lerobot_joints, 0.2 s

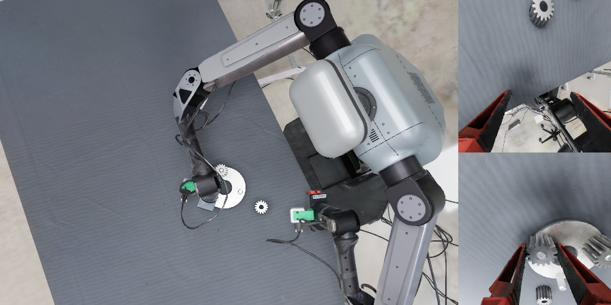R joints 19 170 -87 -23 -88 126, 406 -17 30, 0 0 -100, -66 -75 0, 42. L joints 4 131 -18 54 88 -85, 146 148 75, 7 -35 -93, -34 -89 31, 90. Camera 449 189 1406, -11 -22 -97, -91 42 1
{"right_j1.pos": 18.8, "right_j2.pos": 170.1, "right_j3.pos": -86.8, "right_j4.pos": -23.5, "right_j5.pos": -88.0, "right_j6.pos": 126.2, "right_grip.pos": 46, "left_j1.pos": 4.3, "left_j2.pos": 130.8, "left_j3.pos": -18.3, "left_j4.pos": 54.0, "left_j5.pos": 87.5, "left_j6.pos": -85.1, "left_grip.pos": 99}

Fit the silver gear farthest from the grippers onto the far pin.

{"right_j1.pos": 18.1, "right_j2.pos": 170.2, "right_j3.pos": -87.1, "right_j4.pos": -23.9, "right_j5.pos": -87.6, "right_j6.pos": 125.7, "right_grip.pos": 0, "left_j1.pos": 4.3, "left_j2.pos": 130.8, "left_j3.pos": -18.3, "left_j4.pos": 54.0, "left_j5.pos": 87.5, "left_j6.pos": -85.1, "left_grip.pos": 99}
